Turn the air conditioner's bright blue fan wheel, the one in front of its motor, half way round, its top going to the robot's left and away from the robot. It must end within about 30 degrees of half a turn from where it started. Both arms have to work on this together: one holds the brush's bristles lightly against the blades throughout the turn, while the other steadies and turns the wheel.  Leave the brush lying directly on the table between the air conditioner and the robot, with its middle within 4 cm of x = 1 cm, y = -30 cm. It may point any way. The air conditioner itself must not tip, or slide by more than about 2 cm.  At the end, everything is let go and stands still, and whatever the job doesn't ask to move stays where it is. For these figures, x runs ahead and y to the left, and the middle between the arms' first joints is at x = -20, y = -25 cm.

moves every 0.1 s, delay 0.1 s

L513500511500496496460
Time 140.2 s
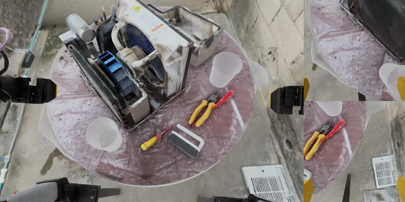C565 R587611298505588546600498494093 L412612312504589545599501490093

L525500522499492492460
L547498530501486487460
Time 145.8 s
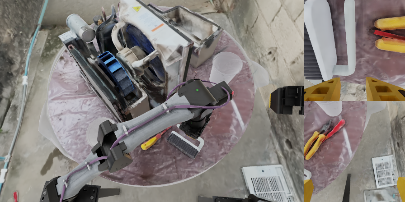C565 R587611298505588546600498494093 L532663295515599492558498581024

L512526500502500497500
L507530497500500499500
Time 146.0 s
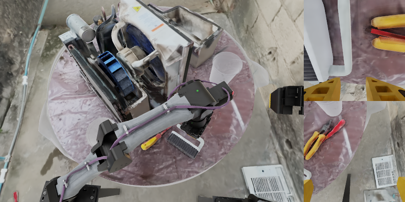C565 R587611298505588546600498494093 L533665295516598493558496581024

L506527498
L505523499501499499500
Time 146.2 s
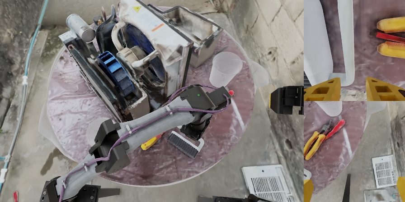C565 R587611298505588546600498494093 L533670294515598492559497581024

L504518499
L503515499500499500500
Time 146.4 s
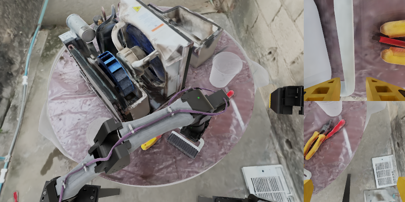C565 R587611298505588546600498494093 L534674294516598492559497581024

L502513498
L500514498
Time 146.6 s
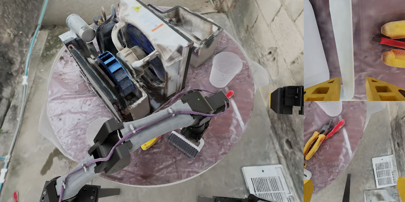C565 R587611298505588546600498494093 L534675294516598493559496581024

L498515497
L497514496499499502500
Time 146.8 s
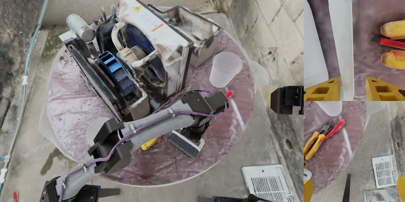C565 R587611298505588546600498494093 L534676294516598493559496581024

L498508497
L499505497
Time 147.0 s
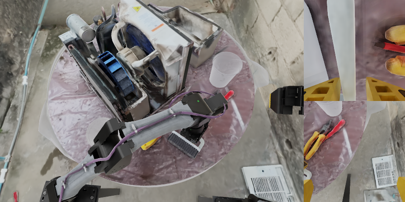C565 R587611298505588546600498494093 L534678294516598492559497581024

L498504497
L498505497
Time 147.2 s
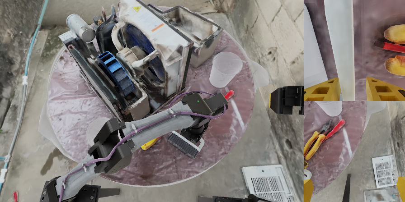C565 R587611298505588546600498494093 L534678294516598493559496580024

L497504497
L497505497
L497504497
L499502498
